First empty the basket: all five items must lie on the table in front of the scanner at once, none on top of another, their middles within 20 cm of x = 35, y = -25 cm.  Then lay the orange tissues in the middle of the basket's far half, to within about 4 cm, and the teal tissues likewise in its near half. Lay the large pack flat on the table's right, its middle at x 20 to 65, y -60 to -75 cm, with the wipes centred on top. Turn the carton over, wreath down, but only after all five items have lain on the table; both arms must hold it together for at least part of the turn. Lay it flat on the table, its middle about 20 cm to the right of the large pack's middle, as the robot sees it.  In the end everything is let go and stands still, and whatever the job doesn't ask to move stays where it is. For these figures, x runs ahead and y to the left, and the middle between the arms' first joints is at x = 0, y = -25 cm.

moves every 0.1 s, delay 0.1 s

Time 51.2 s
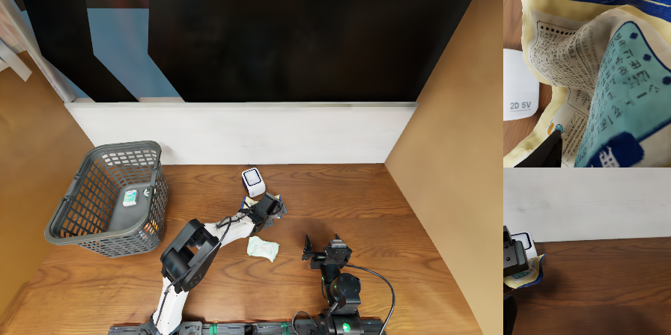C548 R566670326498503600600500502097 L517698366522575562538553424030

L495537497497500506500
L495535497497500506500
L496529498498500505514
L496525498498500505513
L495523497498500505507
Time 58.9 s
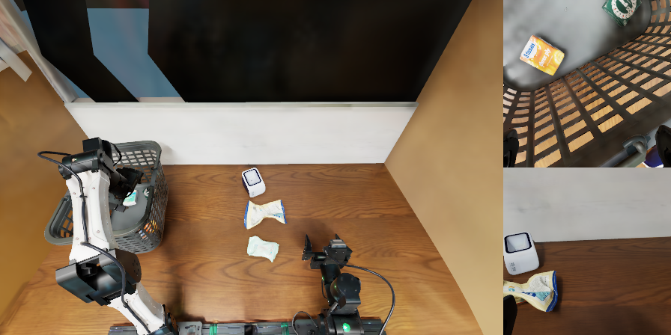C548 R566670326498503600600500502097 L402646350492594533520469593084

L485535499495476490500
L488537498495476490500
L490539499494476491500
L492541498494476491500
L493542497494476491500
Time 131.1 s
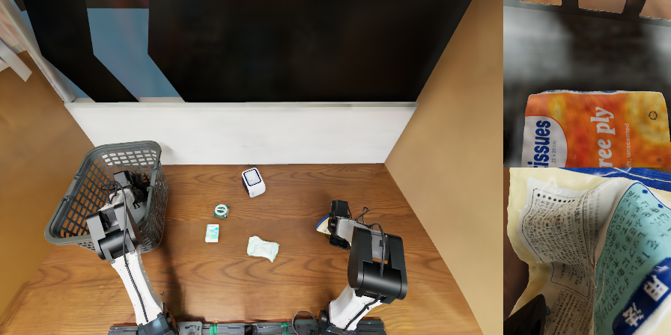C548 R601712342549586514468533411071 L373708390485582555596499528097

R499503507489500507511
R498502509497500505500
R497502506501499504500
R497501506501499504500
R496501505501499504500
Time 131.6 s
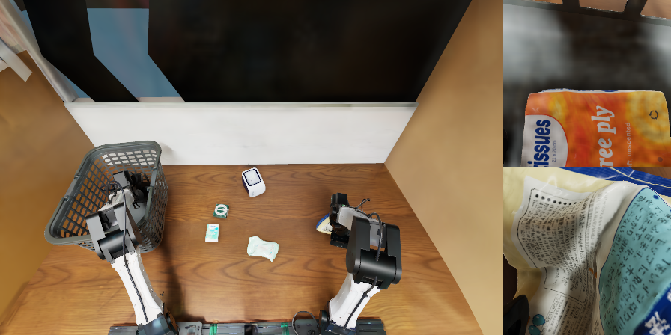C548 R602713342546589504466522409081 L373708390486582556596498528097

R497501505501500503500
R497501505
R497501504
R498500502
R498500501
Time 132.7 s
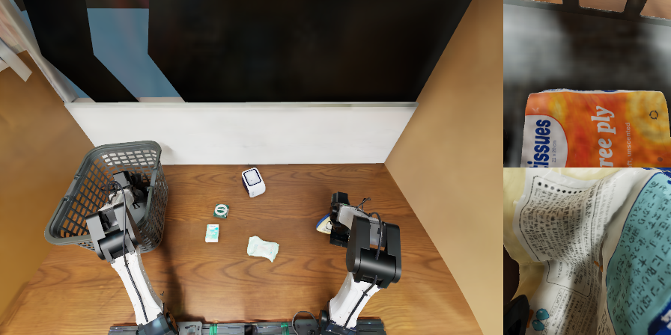C548 R601713343543590504465520408090 L374708390486582556596498528097

R495469502502500499507 L505473484
R495456505504501498500 L504461481
R493447508507499497500 L502450482502500502500
R491444511508497497500 L500442484504500503500
R486448507506490497500 L500442486504500502500
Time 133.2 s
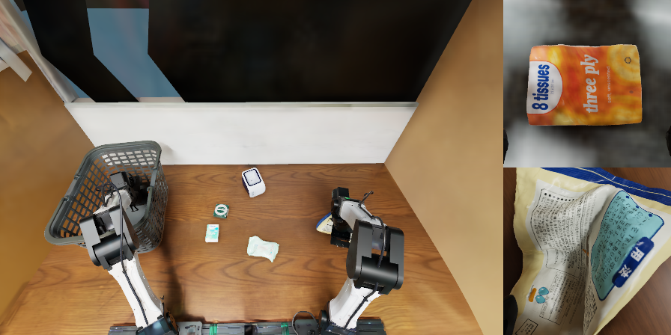C548 R598701341542591500466516407097 L377699381488584553596496528097

R482453506505485497500 L501445485503501502500
R480461504503479496500 L502448486503501501500
R480467504502475496500 L502447488503501501500
R480474502501473496500 L502443490504501501500
R479480498499472497500 L501438494506502502500
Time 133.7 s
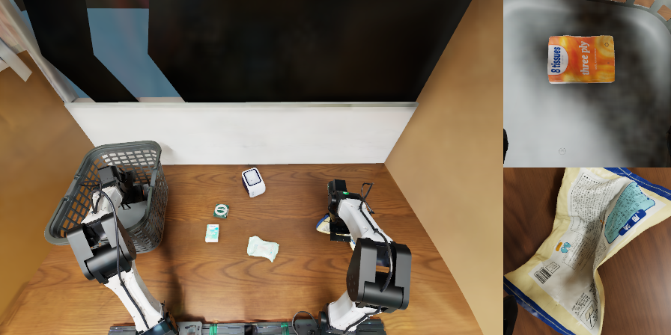C548 R590688343542590513489519403097 L381685373492586550596493527097

R479487494497472497500 L500433496508502503500
R479493492497471497500 L500431496508502503500
R479495493497471496500 L502433495507502502500
R478495494498471496500 L503434495507502502500
R478496495498471496500 L505436494507502503500
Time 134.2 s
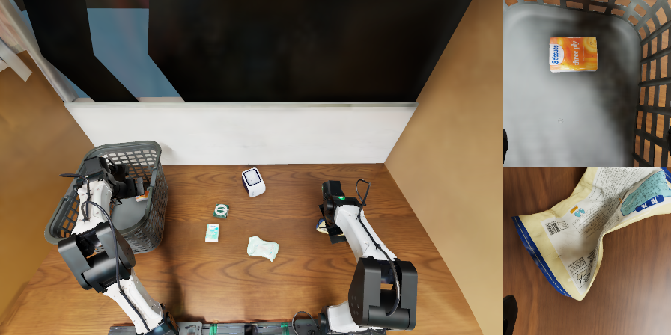C548 R582685341537590524523516404097 L384667369496586552596490525097

R479497495498471497500 L507437493507501503500
R479498495498471497500 L511437492507501503500
R479498495499471497500 L514438493507502504500
R478499495499470496500 L521442493507502504495
R478499494499470496500 L526446494506502504495
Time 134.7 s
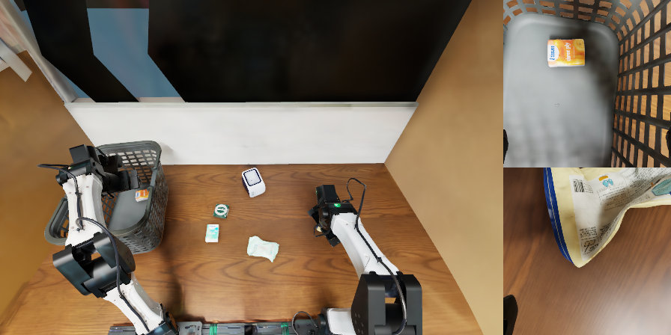C548 R575685340529590533555513417097 L388650364497585553597489524095

R478500494499470496500 L534453495504503504495
R478501494499471497500 L537458496503502505500
R478501495499471497500 L539465495502501506500
R477501495500471497500 L539470494501500506500
R477501495500470497500 L538474493501500507500
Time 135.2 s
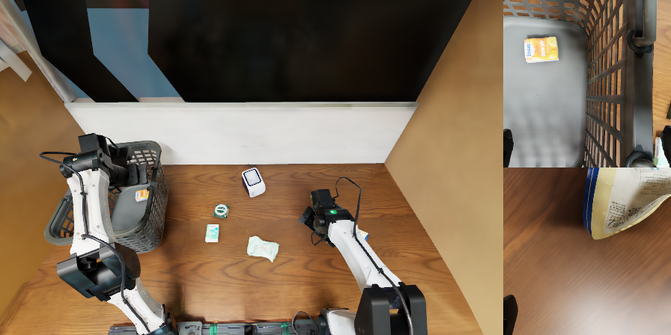C548 R568686339518590538580509441097 L405641362500586551598490517091

R477501494500470497500 L537476493501499507500
R477502494500470497500 L537480492500499507495
R477502494500470497500 L537485491499499507495
R477502494501470497500 L536489492499498507500
R477502494501470497500 L536492491499498507500
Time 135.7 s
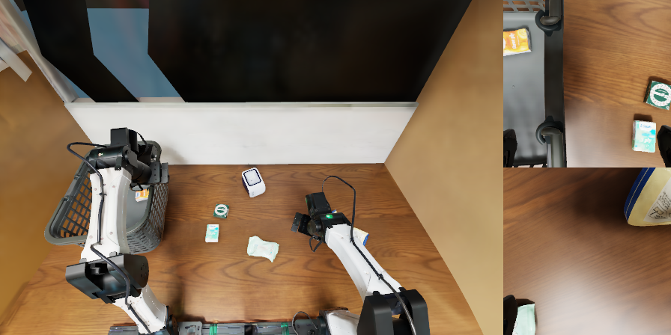C548 R560687338506591541596506472097 L423637361499588548599495511086

R476502493501470498500 L535498490497498506500
R476502493501470498500 L533503490496498506500
R476502493501470498500 L530510490496498505500
R476502493502470498500 L527516490496498504500
R476503493502470498500 L523521490496498503500
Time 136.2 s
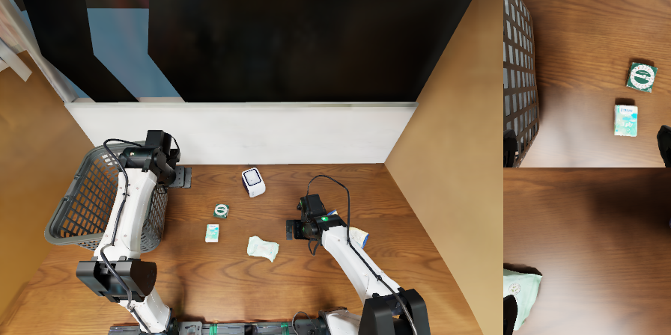C548 R553688337495592539600503507097 L440643357498592539600499507086

R476504493501470498500 L520522492497498503500
R476504493501470498500 L517525492496498502500
R476505493501470498500 L515526492496498502500
R476507493500470498500 L513528492497498502500
R476506493500470499500 L513528492497499501500
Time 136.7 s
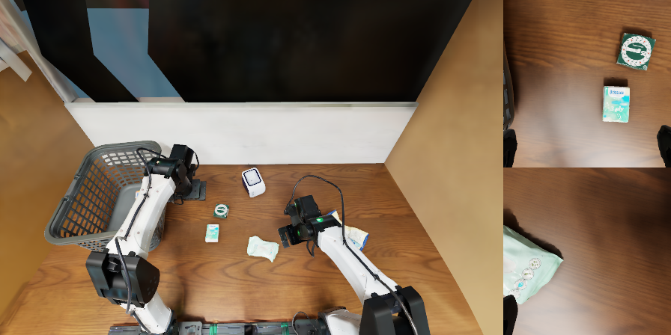C548 R545689336484592535591501541097 L448659354499596529600500506086

R475505494500470499500 L512528492497500501500
R475503495501470499500 L512528493497500501500
R474501496502470499500 L514529493497500500500
R475498497503470500500 L515530493496500500500
R475498497503470500500 L514532493495500499500
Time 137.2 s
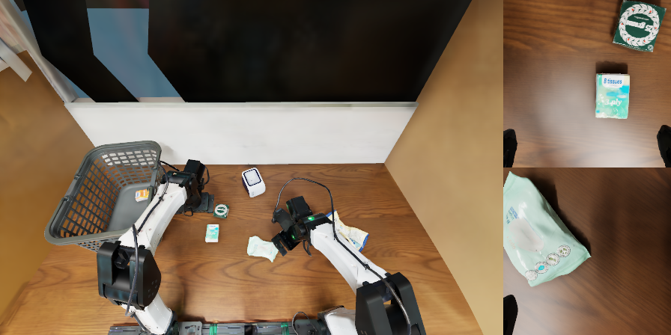C548 R537692334475594525572500570097 L453674350499598521600500504086

R475498497502470500500 L515535493495501499500
R481497498502478501500 L511525496496500500500
R482497499503479501500 L511525496495500500500
R483497498503480501500 L510524498497500500500
R482498498502480501500 L510526497496500500500
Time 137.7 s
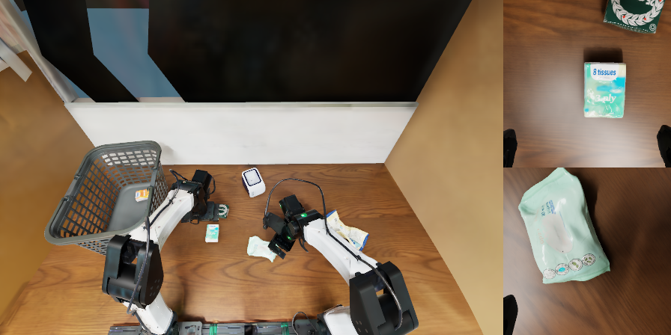C548 R530693333471594517550500587097 L457684348501599516600498503086

R487497499502486502500 L508519497496500500500
R488496500502488502500 L507516499
R488496499502488502500 L507514500499500500500
R488497499502489502500 L507515499498501501500
R489497499502490502500 L507513500
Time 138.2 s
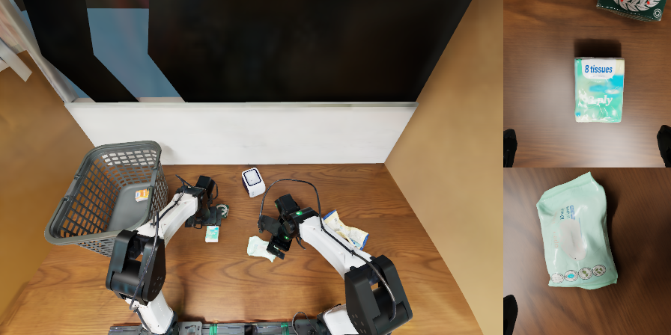C548 R527694333469594513537500593097 L459691346503599512600497503086

R490496499502491502500 L506512500498500501500
R490496499502491502500 L506511500
R490496499501491502500 L506512500498500501500
R490497499501492502500 L506512500
R492497500501494502500 L505509501
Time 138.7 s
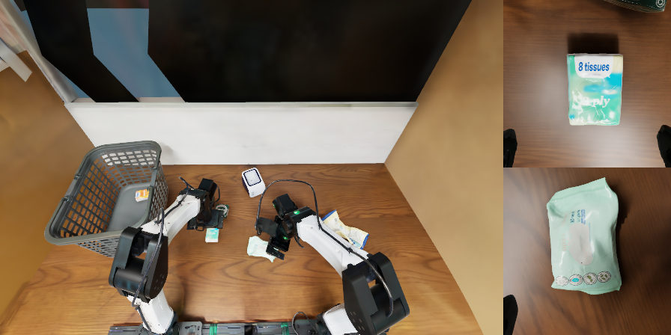C548 R525694332468594510529500596097 L460695345503599510600497502086

R493496500502495502500 L504506502
R494496501502496502500 L503504503
R494496500501497502500 L503504503
R494496501501497502500 L503504503
R495496501501498502500 L503504502
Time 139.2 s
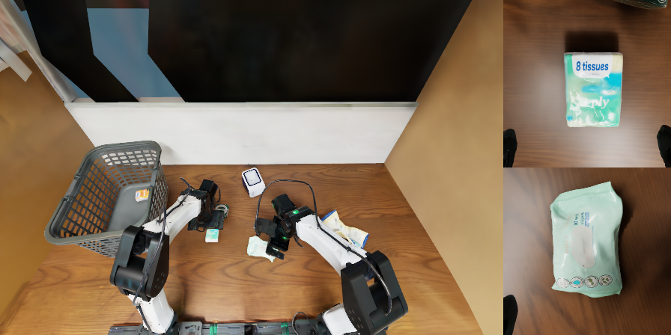C548 R524694332467594510526499597097 L460696345503599509600497502086

R497498500 L502502502
L501500503
L501499503
L500498503
L500497503
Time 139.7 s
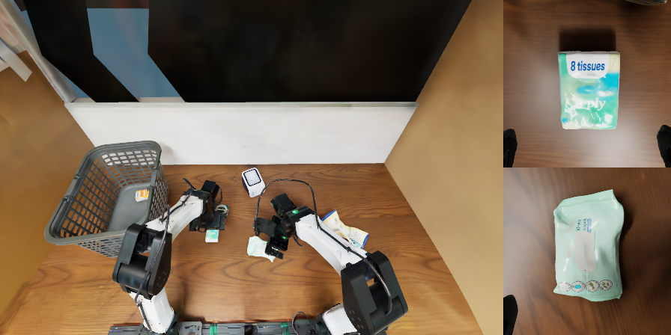C548 R523693332466594509525499597097 L461697345503600508600497502086

L500497503
L499497503
L500497503
L500498503
L500498502
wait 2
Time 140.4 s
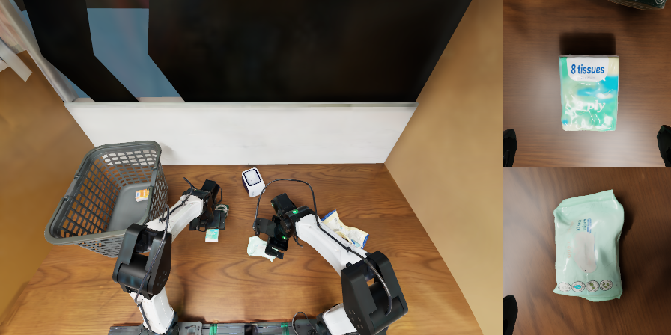C548 R523693332466594509525499597097 L461696346503600510600497502086

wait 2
R497506501 L500505500
R493512501500501500500 L501511500499499500500
R490523500 L501518501
R491534497496503498500 L500525498498498500500
R494543494494504497500 L499530496
R496544494494504497500 L498533492496498501500
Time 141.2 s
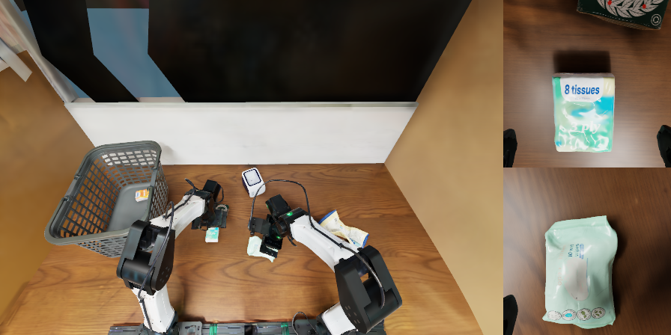C548 R517699336463592513523495597097 L462701349503599513600496503086

R501535493495504496500 L497527490496499501500
R503531493495504496500 L497522489496499501500
R503528495496504496500 L497518490497499501500
R503528495496503496500 L497517491497500501500
R505527492495503496500 L496517490496500501500
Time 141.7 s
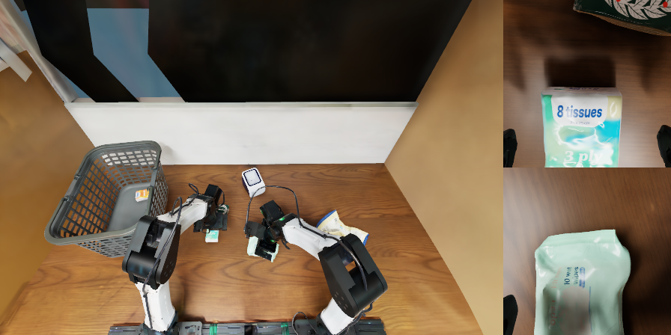C548 R514708336463592513525497597097 L462707349503599512600496504086

R505523493496503496500 L496515490496500501500
R505522493496503496500 L496514490497500501500
R505521493497503496500 L497514490497500501500
R507521493496503496500 L496514490496500501500
R507520493496503496500 L496514490496500501500
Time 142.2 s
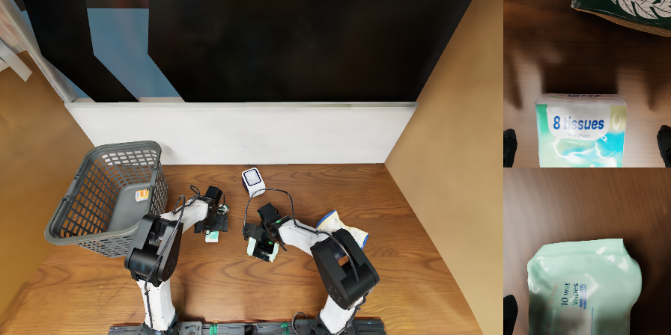C548 R512712337463592513525497597097 L462710349503599512600496504086

R507520493496502496500 L497514490497500500500
R507517493497502496495 L497511490497500500495
R508515492497502496495 L496510489496500501495
R509513492497502496494 L496509489497500501494
R509513492497502496494 L496509490497500501494
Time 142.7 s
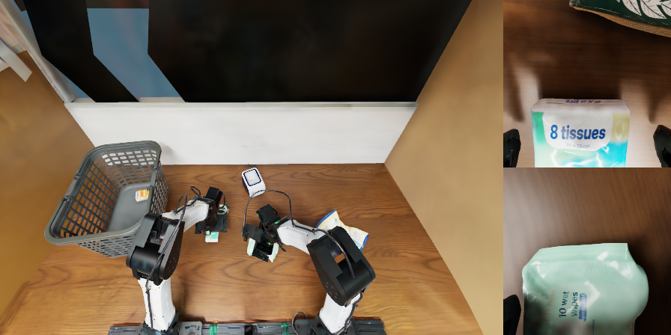C548 R512713337463592512525497597091 L462711350503599512600496504080

R509513493497502496494 L496508489497500501494
R509513493497502496494 L497508490497500500494
R507510494497502497494 L497506492497500500494
R505506497498502498494 L499503496499500500494
R503503498499501499494 L500502498499500500494
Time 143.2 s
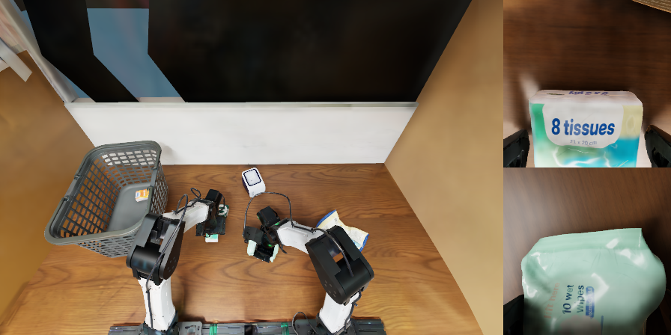C548 R513716335465593511526499596079 L462713347502600510600497505068

R503503499499501499494 L500501498499500500494
R502503499499500499494 L499500500500500500494
R502503499500500499494 L500500500500500500494
R502502499500500499494 L500500499500500500494
R503502499500500498494 L500500499500500500494
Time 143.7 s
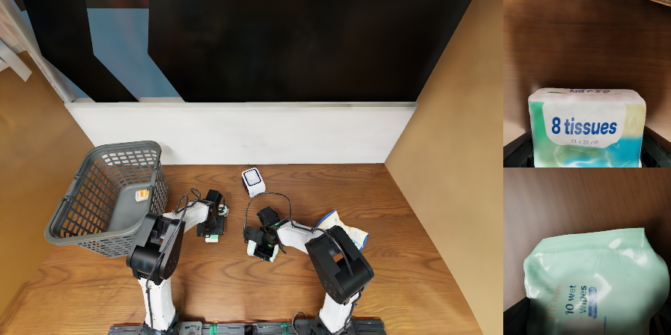C548 R513716335464593510526500596069 L462713347502600509600497505057

R503502500500500498494 L500500500500500500494
R503502501500500498494 L500500501500500500494
R503502500500500498494 L500500501500500500494
R503502500500500498494 L500499501500500500494
R503502500500500498494 L500499501500500500495
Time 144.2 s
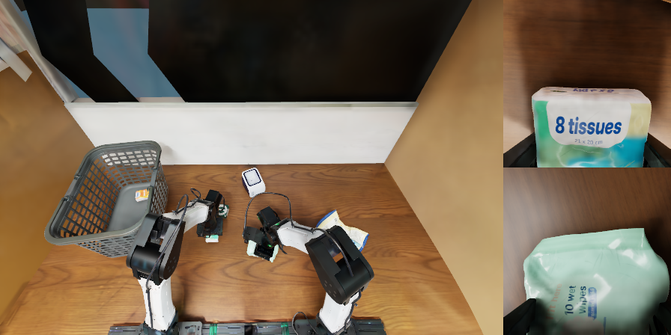C548 R513716335464593510526500596063 L462714347502600509600497505051

R503502501500500498495 L501500501500500500495
R503502501500500498507 L501499501500500500507
R503502500
R503502500
R503502500
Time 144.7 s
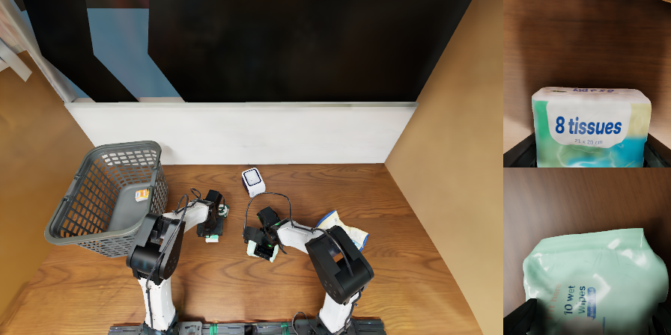C548 R513716335464593510526500596063 L462714347502600509600497505051

R503502501
R503502500
R502502501
R502502500 L500499502
R503502500
R503497501 L500490501
R503493501 L501482500
R502486501 L499469502
R500479502 L498458504504499499500
R503473505502501501500 L496448507508498498500
R506467509503501503500 L494442508510497498500
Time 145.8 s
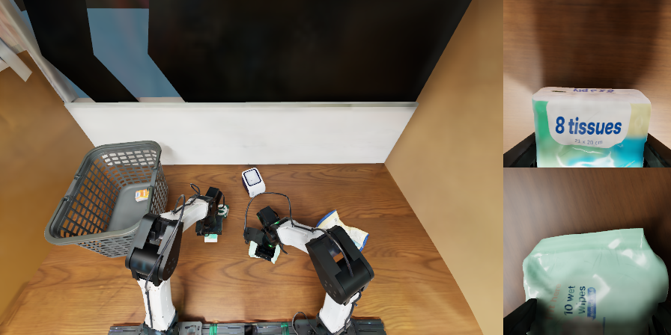C548 R516716332470595506527503596063 L461706345501600505600499505051

R507462514505501505500 L490442507510495498500
R507459521506502508500 L486445506510494499500
R508459523507502508500 L484447505510493499500
R508461522506502509500 L483447505511493500500
R509463520506501509500 L482447504511493500500
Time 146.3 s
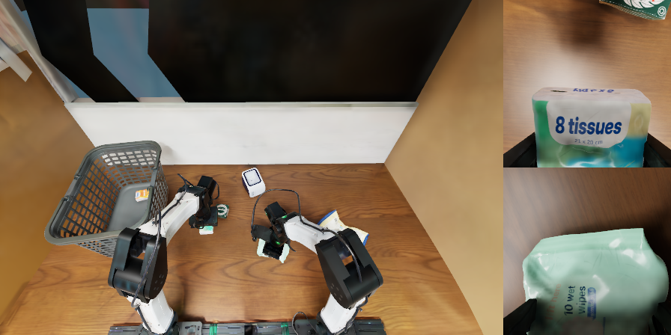C548 R525711333475597503533505594063 L458687346502599512599497510051

R509463520506501509500 L482446503511492500500
R509463519506501510500 L481446503511492500500
R508464519506501510500 L481447502511492500500
R509464519506501510500 L480448501511492500500
R509465519506500510500 L479448500511492500500
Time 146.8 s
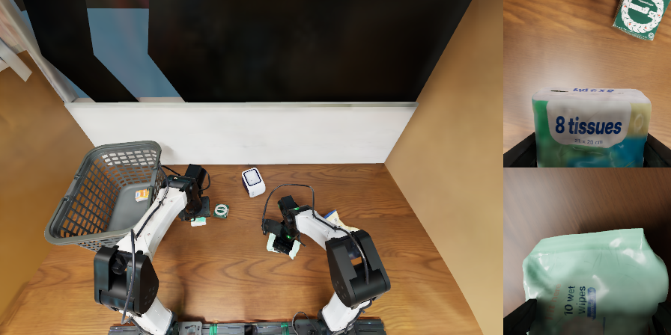C548 R535707335475597501538509592063 L453669346500598520598496517051

R510465520507501510500 L478447500512492500500
R510466520507501510500 L478447499512492501500
R511467519507501509500 L478448498512492501500
R512468519507501509500 L477449497512492501500
R512469519507501509500 L474450496511492500500
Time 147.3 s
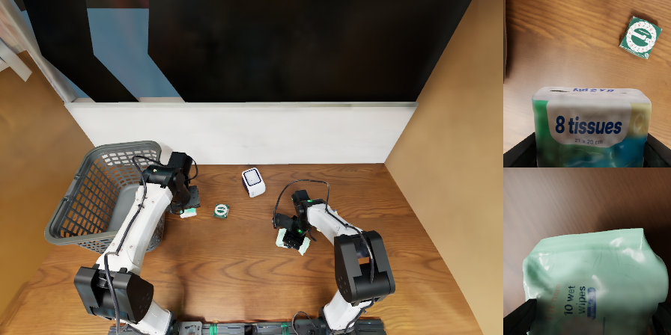C548 R545702338474597500543512590063 L446652346498595530597494525051

R513471519506501509500 L472451496511492501500
R513472519506501508500 L469454495511492501500
R514475518506501508500 L467458494511493501500
R514477517505502508500 L462464493510493501500
R515478517505502508500 L460468492509494501500
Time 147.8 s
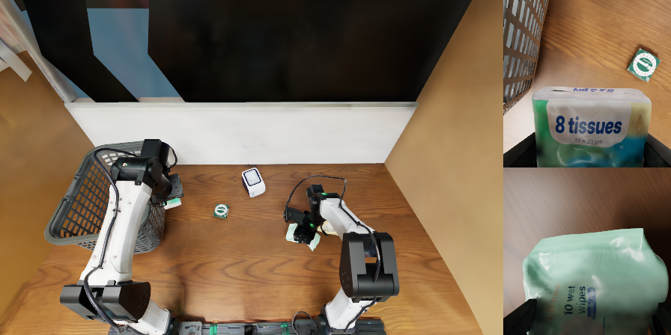C548 R555698340473596499547514587063 L434638345493592539593492537051

R515478518505502507500 L459474492508495501500
R515478517505502507500 L460479492507497501500
R516478517505502507500 L460486492505497500500
R517479518506502507500 L460490493504498499500
R517479518506502507500 L461497495501498499500
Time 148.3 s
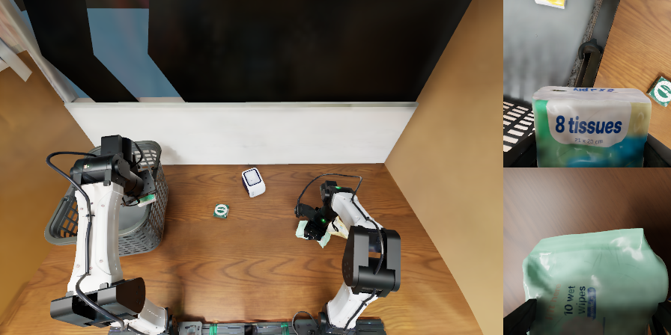C548 R565695343471596498552517584063 L415632343487590543588490547051

R517479517506502506500 L462504498499498498500
R518479517506503506500 L465515499497498497500
R519480518506503506500 L467520499496498497500
R519481518506503506500 L471525500495498497500
R519481517506503506500 L474532502494497496500
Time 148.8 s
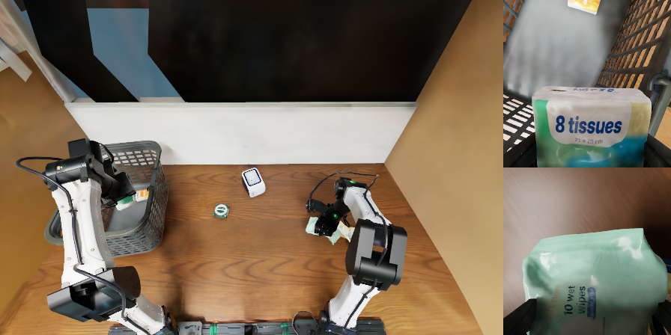C548 R575693345470595496556521580063 L400637342486592538584490554051

R519481517507503505500 L478540502492496496500
R521481517507503505500 L481543501492496495500
R521482516507503505500 L483543500492495496500
R521484516506503505500 L483543499492494496500
R521485516506503504500 L484544498492494496500
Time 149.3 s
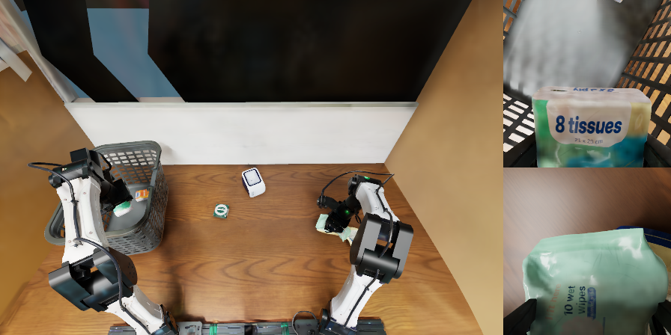C548 R585691347468595496559523577063 L392653344490596527580491559051

R522485517507504504500 L484545497492493496500
R523487516507504504500 L484546495493493497500
R524488515506504503500 L485546495493492497500
R523492515506504503500 L486546493492492497500
R522494515506503503500 L487546493492492497500
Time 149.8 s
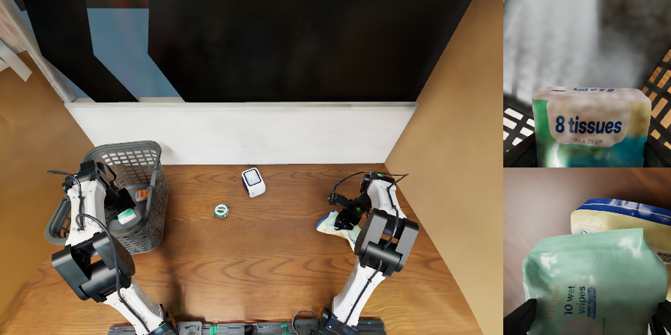C548 R596692349467594496563525573063 L387670346493598518575493565051

R519500513506503503500 L488546493493493498500
R516504512506502502500 L488546492494493498500
R509508512507502502500 L490547491494494498500
R505510512508501501500 L491547491495494498500
R500504508506501502500 L494533491496495499500
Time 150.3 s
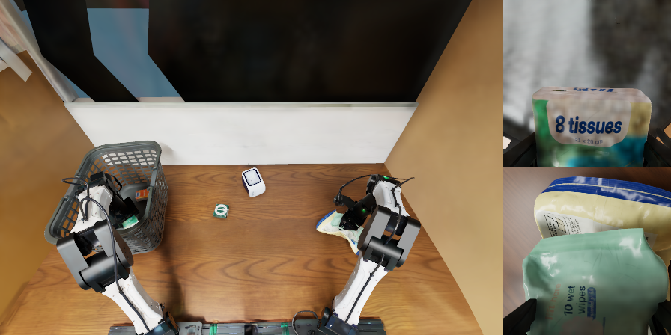C548 R602698352467594498565524572063 L383688346495599512571495570051

R497504504504501504500 L496529490496496499500
R498502506505501503500 L496526492498497500500
R498503506505501503500 L496529492498498500500
R497500505504500503500 L498525490497498499500
R497499505504500503500 L498521490497498499500
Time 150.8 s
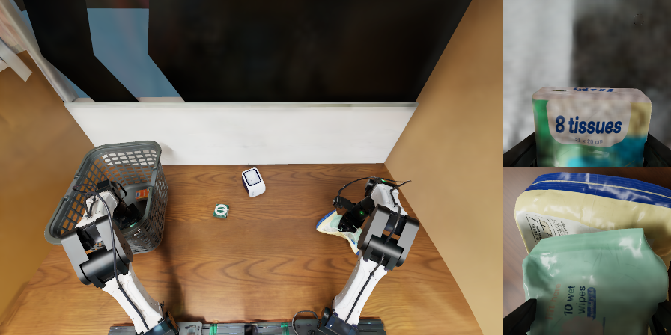C548 R601702351466594498565525572063 L383698346496599510570496571051

R498498506505501503500 L497517491
R498498506505501503500 L497517491
R498498506505501503500 L498517490
R498498506505501503500 L498516490
R498498506505501503500 L498515491
